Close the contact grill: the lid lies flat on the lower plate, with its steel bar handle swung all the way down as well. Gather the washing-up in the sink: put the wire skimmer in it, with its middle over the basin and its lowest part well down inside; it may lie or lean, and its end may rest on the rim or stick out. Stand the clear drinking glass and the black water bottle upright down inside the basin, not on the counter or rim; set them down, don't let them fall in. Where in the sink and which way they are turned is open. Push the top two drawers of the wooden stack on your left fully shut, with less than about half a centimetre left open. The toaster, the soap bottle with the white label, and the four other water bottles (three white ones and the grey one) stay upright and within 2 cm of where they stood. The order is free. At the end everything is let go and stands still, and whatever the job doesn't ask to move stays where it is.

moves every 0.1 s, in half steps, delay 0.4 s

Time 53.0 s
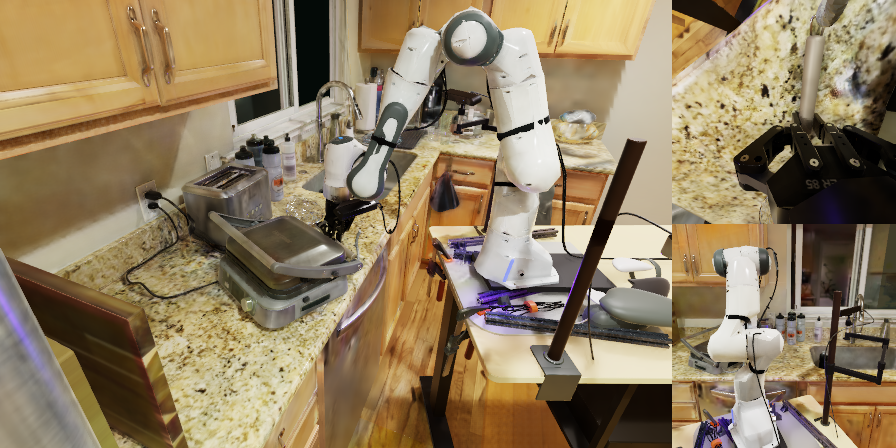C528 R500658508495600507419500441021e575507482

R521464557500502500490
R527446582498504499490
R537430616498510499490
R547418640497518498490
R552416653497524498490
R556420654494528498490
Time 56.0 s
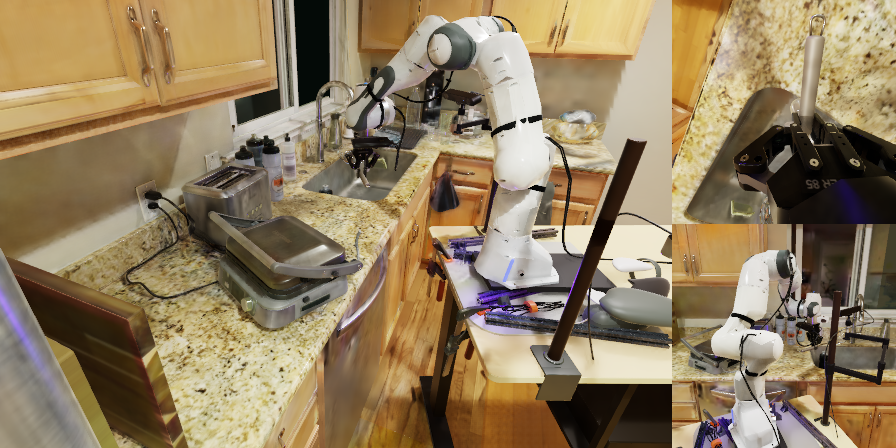C528 R527635599499600508402501482021e583510507

R502498497
R502498497
R502498497
R502498497
R502498497
R502498497
R502498497
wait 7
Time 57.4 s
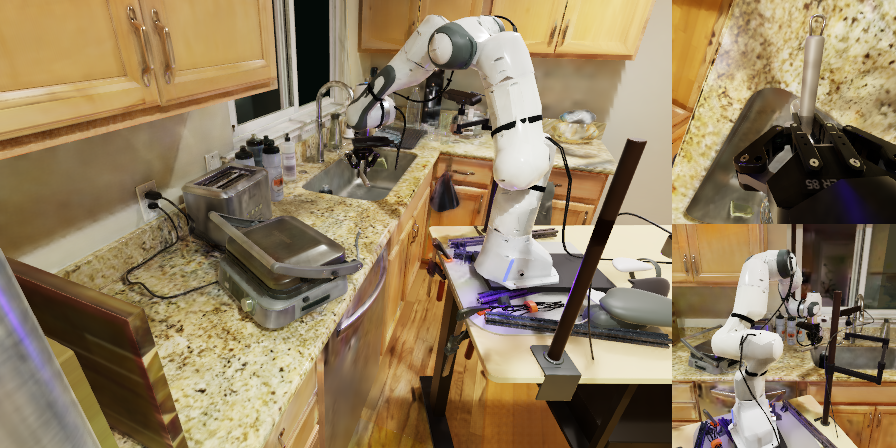C528 R527634599499600508402500482020e583510507

hold
R505506521500504500490
R509510539500508500490
R520524578497516500490
R527536613496522499490
R533556649497524498490
R532576671496524495490
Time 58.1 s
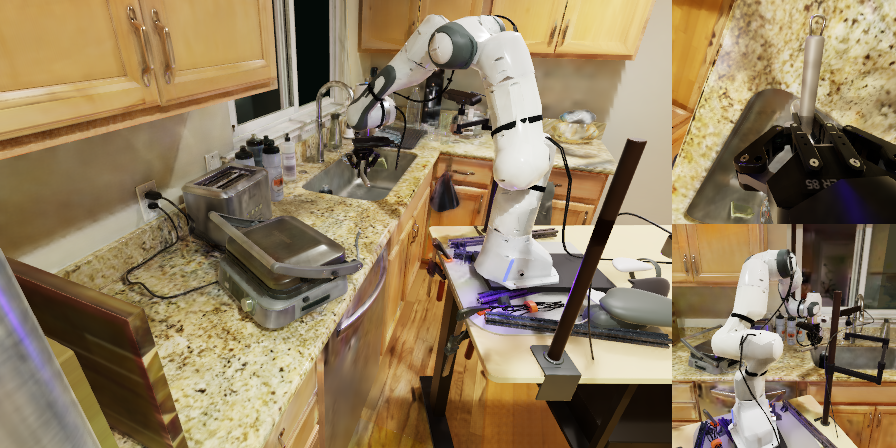C528 R528634598499600508401500483020e583510507

R527602675497520493490
R521622668499516492490
R513646645500514490490
R510664623501516491490
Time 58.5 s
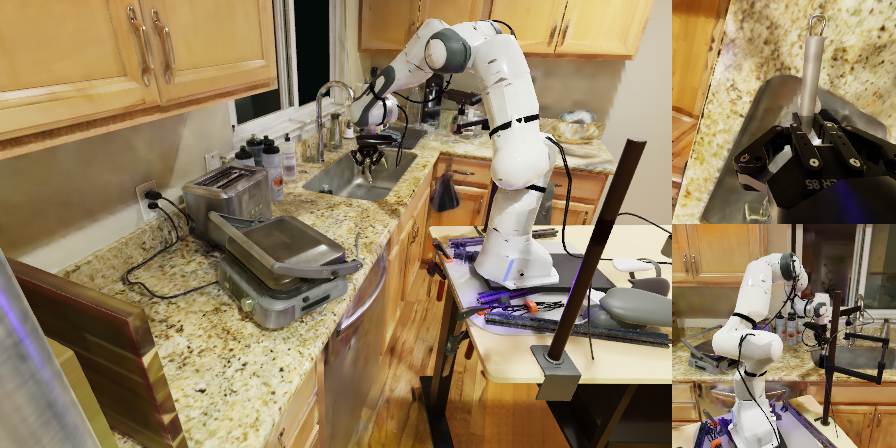C528 R534636610498600506400499494020e582515513

R501680587499522492490
R498690560497528493490
R492692531495536496490
R489692512493540500490
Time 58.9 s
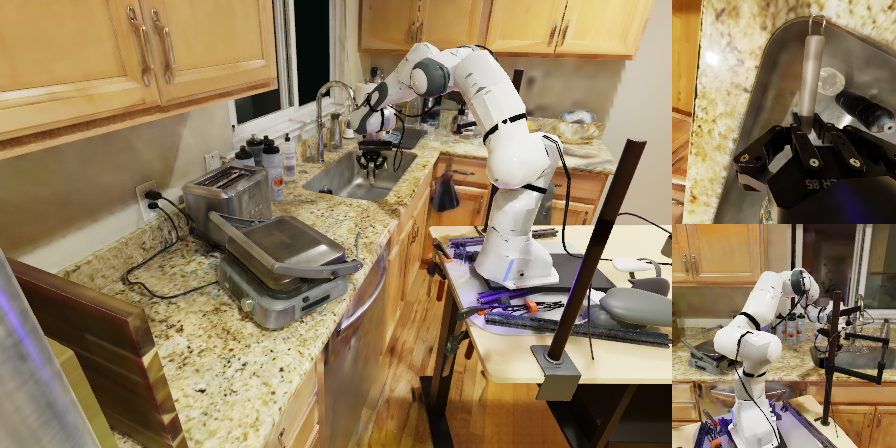C528 R540650631502600506400502503020e578532527

R487678501493540503490
R488664496492540504490
R488640499494532505490
R489624502495526506490
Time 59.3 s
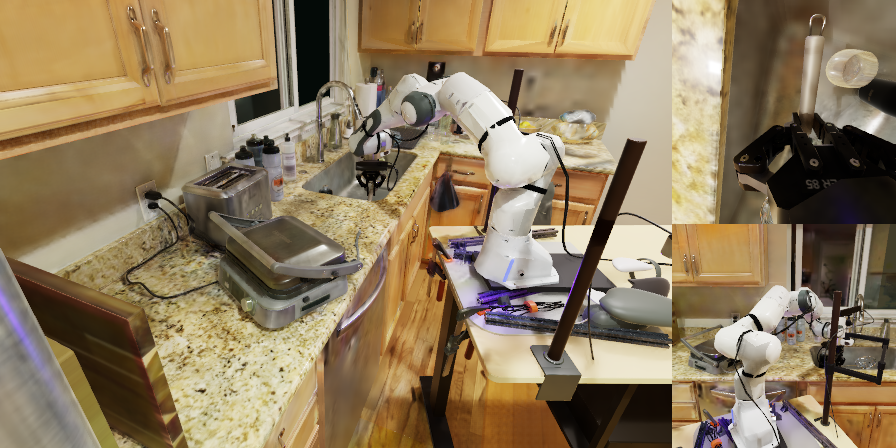C528 R542675637505600503402505517020e575553536

R491604506496516505490
R491592509498510503490
R493578507499506502490
R491570506
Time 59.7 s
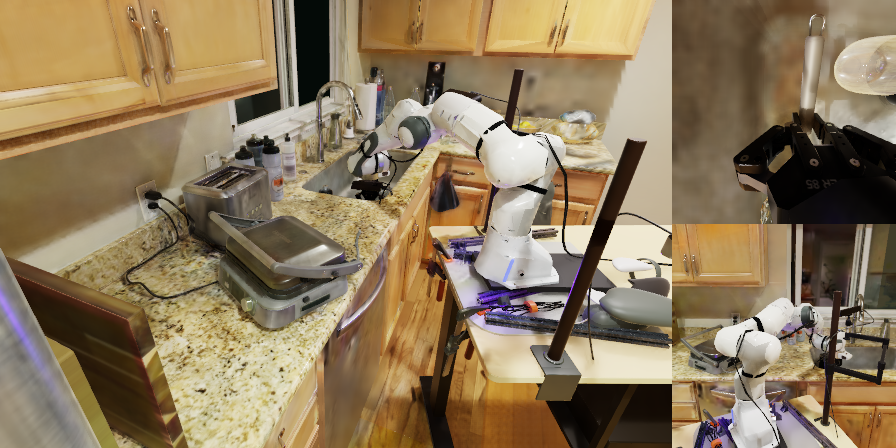C528 R541696635504600498406505534021e575570540

R492562504
R493558503
R496546502
R497538500
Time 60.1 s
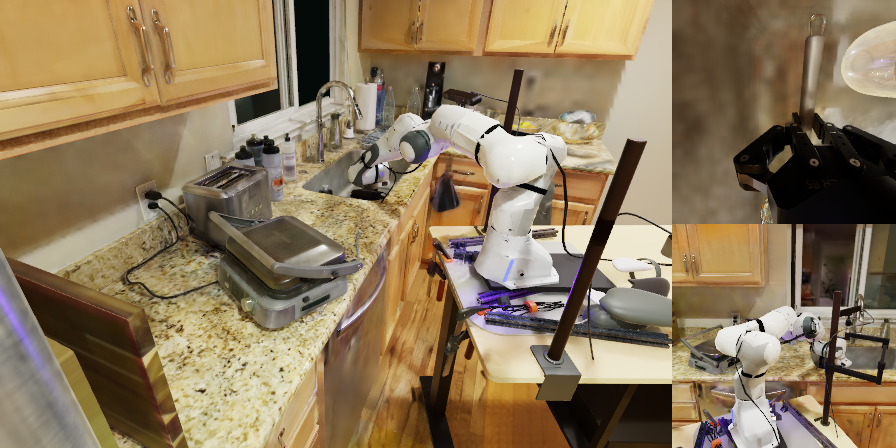C528 R541707635503600497408504538021e577581541

R500530500
R500524497
R501524496
R501524496
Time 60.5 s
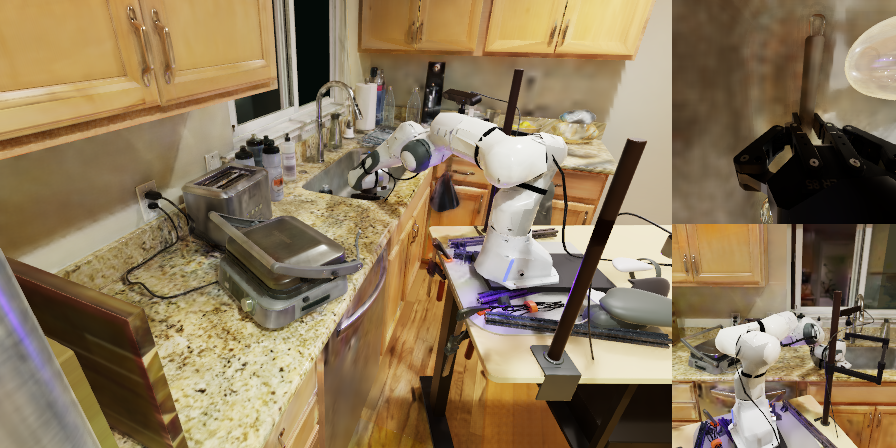C528 R540711635503600497408504538020e578588541

R500522497
R497516500
R497508500
hold
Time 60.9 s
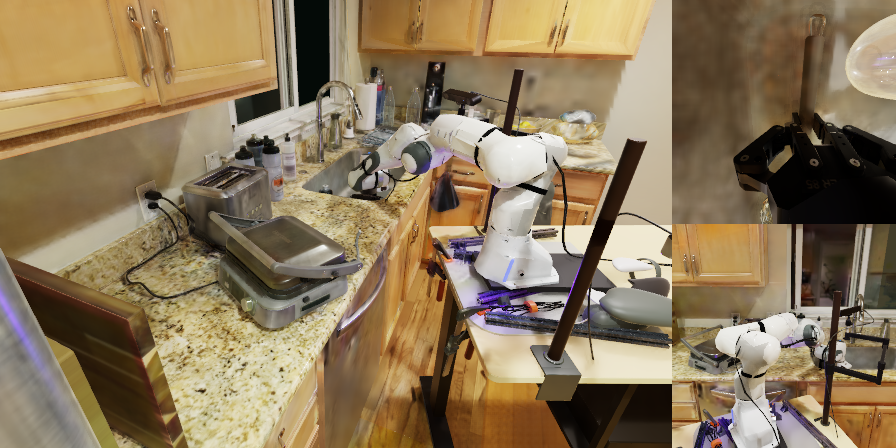C528 R540712635503600497408504539020e579590541

hold
R500494500
R502496501
R502496501
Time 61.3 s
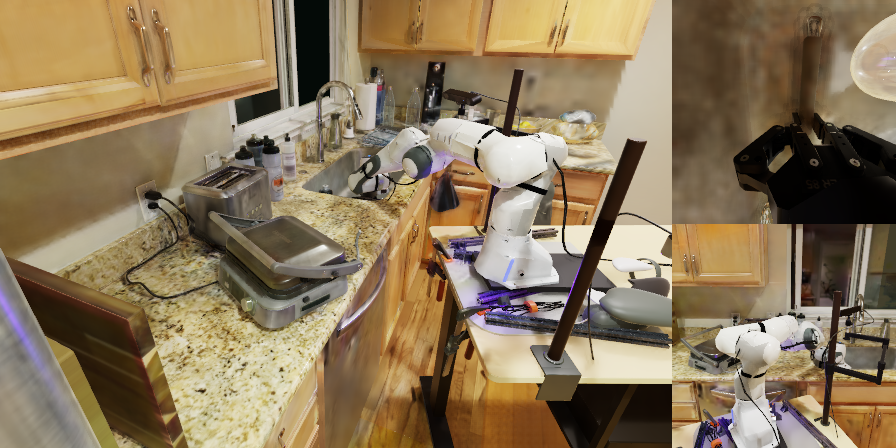C528 R540715635503600497408504540020e580593541

R502496501
R502496501
R502496501
R502496501
R502496501
R503496500
R503496500
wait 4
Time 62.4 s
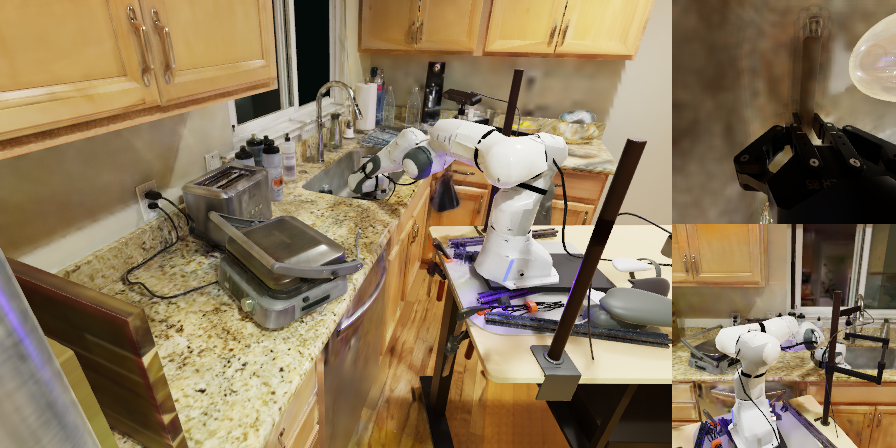C528 R540715635502600497408503539020e580593540

hold
R502502497
R502502497
hold
hold
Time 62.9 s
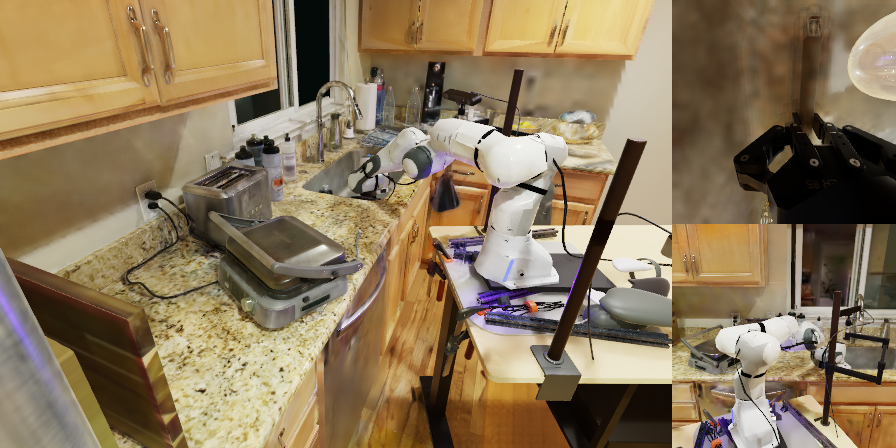C528 R540715636503600497408503539020e580593541

hold
R497498500502500501526
R495498504502500501526
R496498505502500501526
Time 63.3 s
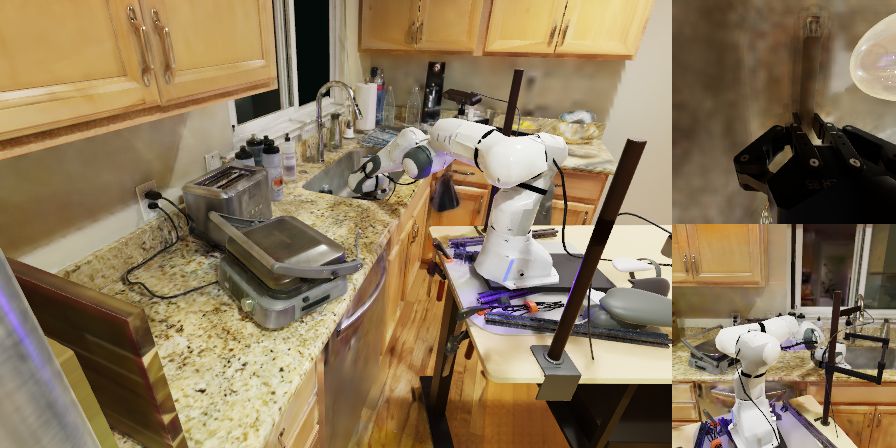C528 R540715635503600497408504539020e580593541

R498500503502500501517
R499484502500500500505
R500466500
R498442499
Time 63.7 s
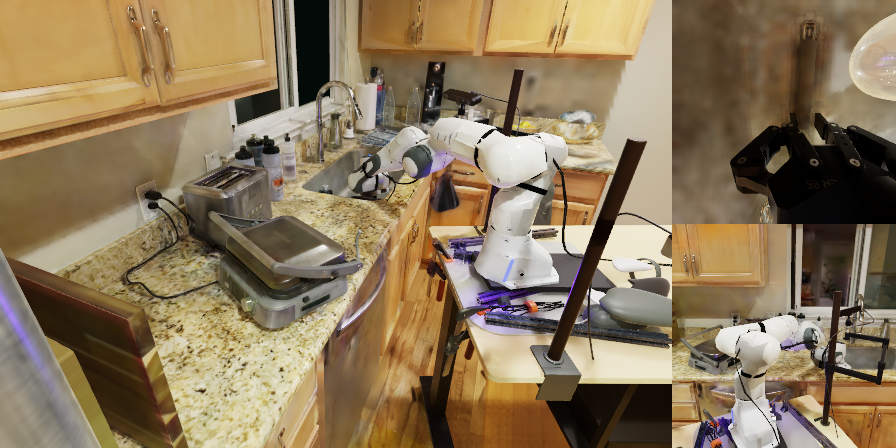C528 R540714635503600497408504540035e580592541

R497424498
R489404502501498496500
R484390505503496492500
R485366507501496491500
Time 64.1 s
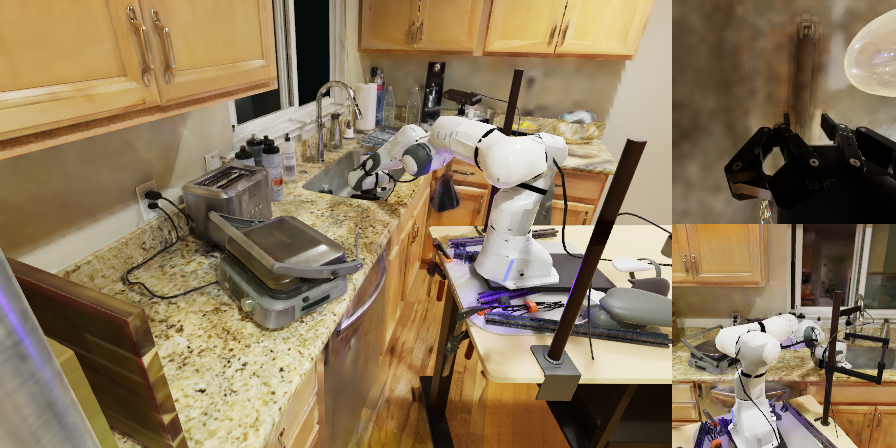C528 R540711636502600497408503540046e579589541

R490348507500498490500
R503334502499500492500
R512326497497502493500
R527328483497504498500
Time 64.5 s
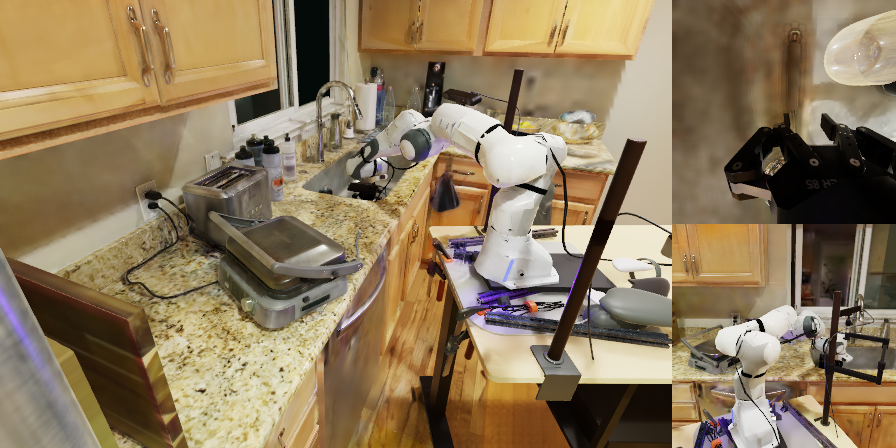C528 R537697639503600498408503539046e577577541

R537332473496504502500
R547352462
R550368457495500504500
R548396458
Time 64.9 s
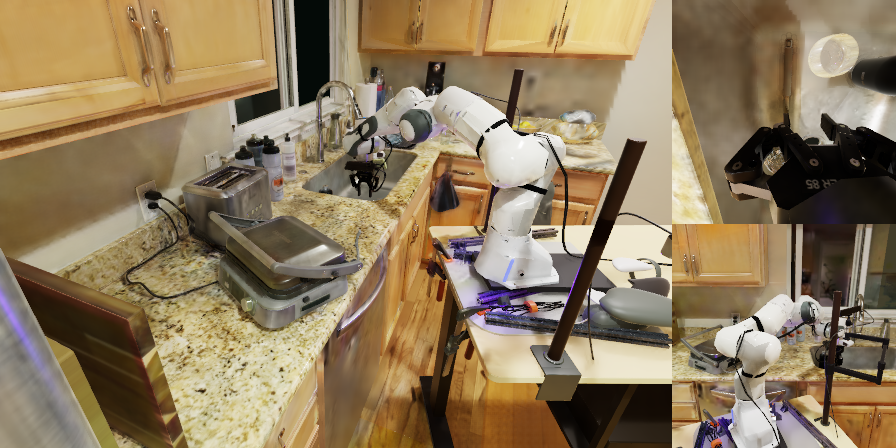C528 R535672641505600499408505538046e576561539

R543416462498498499500
R529450474
R518478486
R508496496
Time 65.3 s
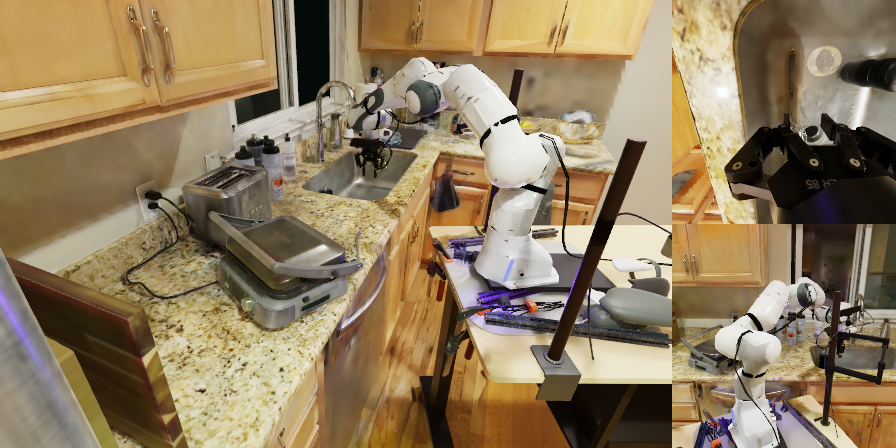C528 R540648637502600497408503540046e578542534

R506506505
R506506512
R505502516
R503502517
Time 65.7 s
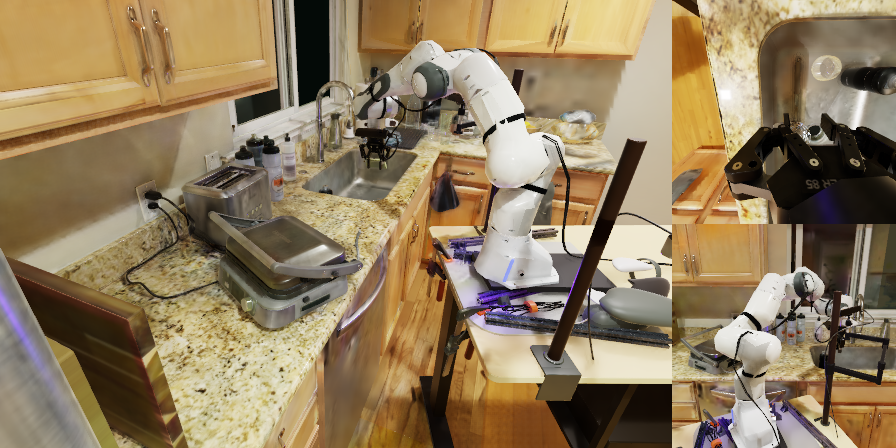C528 R544639632501600496408503539046e581531529

R498502516
R495504514
R495506511
R493506510
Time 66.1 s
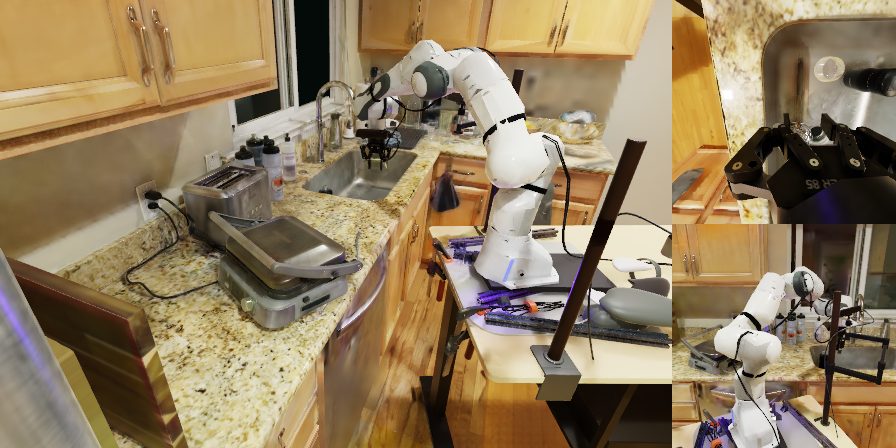C528 R545639632503600496408504539046e580531529

R494506508
R495504506
R496500505
R496498502
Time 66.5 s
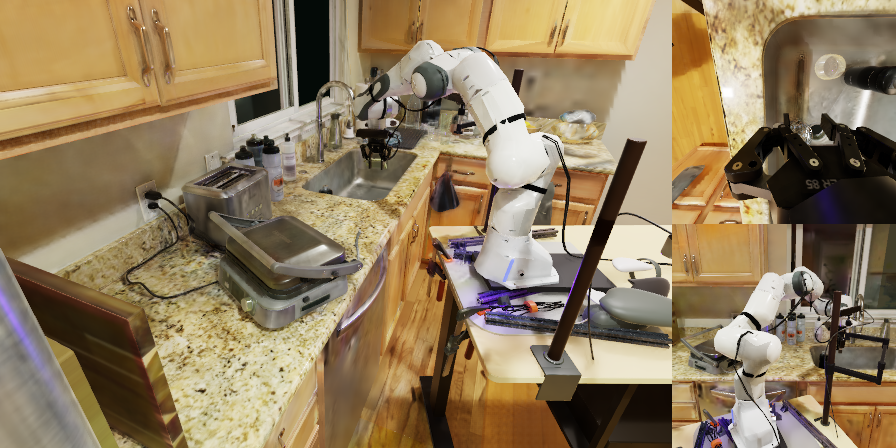C528 R545639633503600497408504539046e580531529

hold
hold
R498500496
R501500496
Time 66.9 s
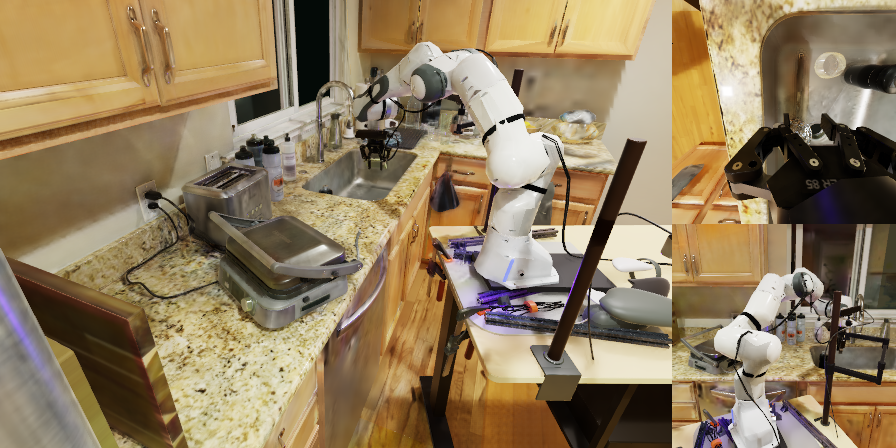C528 R545640634504600497408504538046e580532529

R501500496
R502500497
R502500497
R502500497
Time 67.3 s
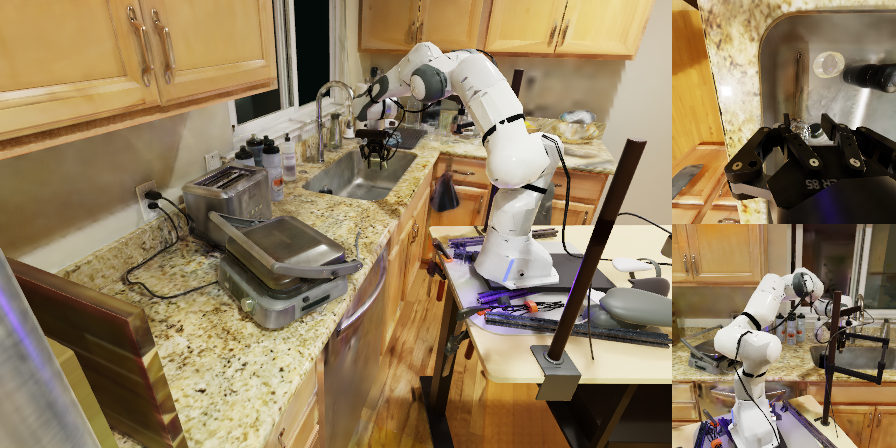C528 R544640634503600498408504539046e580532529

R502500497
R502500497
hold
hold
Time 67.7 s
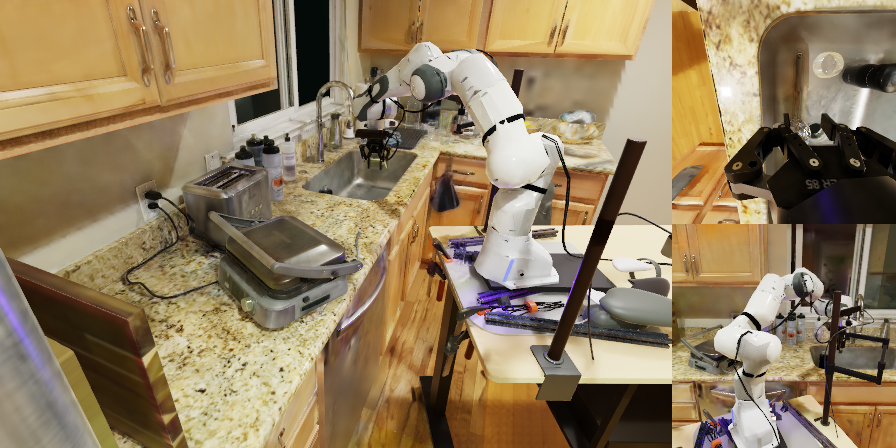C528 R544640634503600497408504539046e580532529

hold
hold
hold
hold
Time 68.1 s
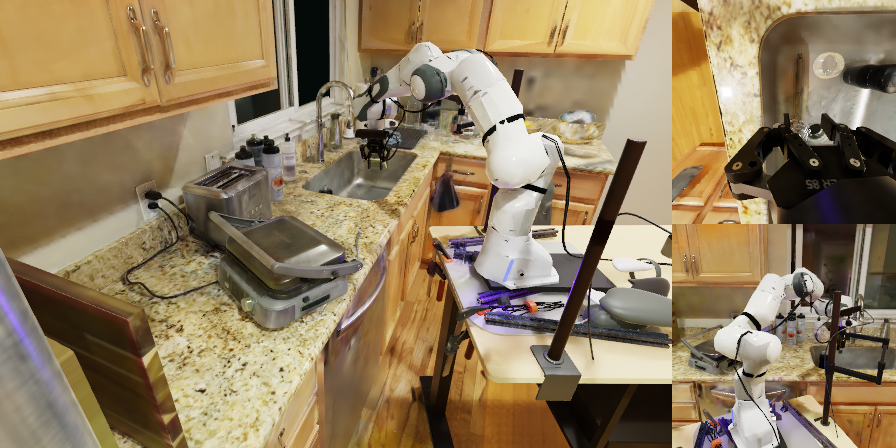C528 R545640634503600497408504539046e580532529

hold
hold
hold
hold
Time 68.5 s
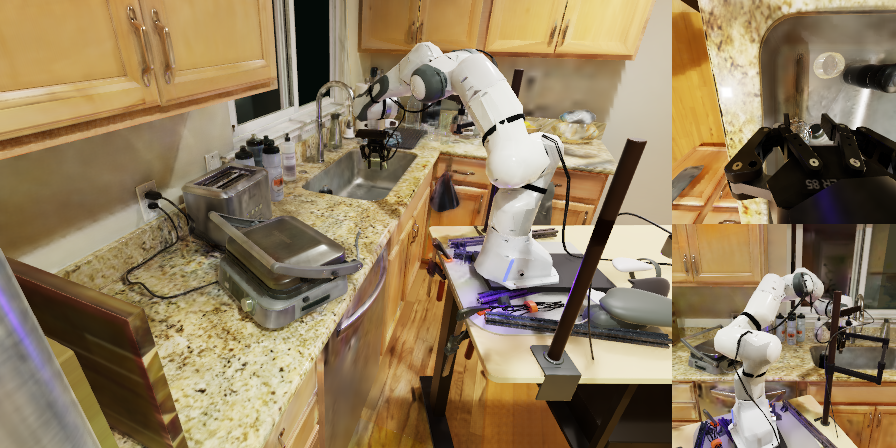C528 R545640634503600497408504539046e580532529

done
